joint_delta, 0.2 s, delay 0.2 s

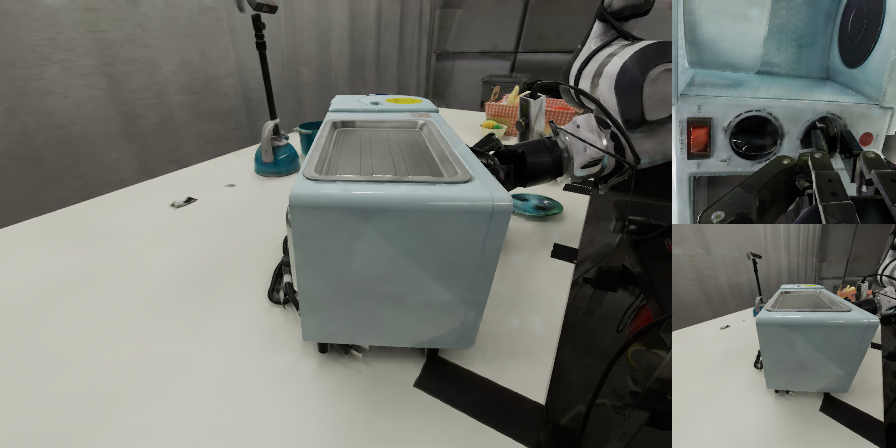R joints -48 32 12 -149 122 109 78, 475 -86 91, 90 34 -26, -19 -22 -96, 17. Camera 403 455 317, 40 -76 -51, -89 -45 -3

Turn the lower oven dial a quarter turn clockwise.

R489501505505475500566483
